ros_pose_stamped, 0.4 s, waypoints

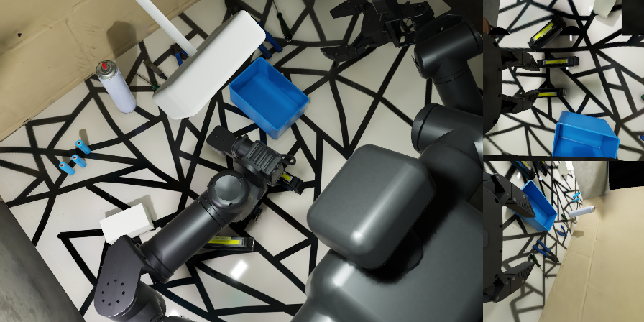R 378 -435 184, 75 34 -57, 40 -92 -2, 108. L 262 -59 122, -10 -7 -99, 4 -100 7, 55. Camera 130 190 1201, 18 -22 -96, -78 -63 0
right_pose: {position: {x: 0.3782, y: -0.4355, z: 0.1843}, orientation: {x: -0.867, y: -0.176, z: -0.453, w: 0.106}}
right_gripper: {position: 0.1078}
left_pose: {position: {x: 0.2617, y: -0.0590, z: 0.1218}, orientation: {x: 0.998, y: 0.020, z: -0.052, w: 0.034}}
left_gripper: {position: 0.0549}

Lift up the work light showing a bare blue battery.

left_pose: {position: {x: 0.2442, y: -0.1193, z: 0.0853}, orientation: {x: 0.990, y: 0.052, z: -0.129, w: 0.008}}
left_gripper: {position: 0.0536}
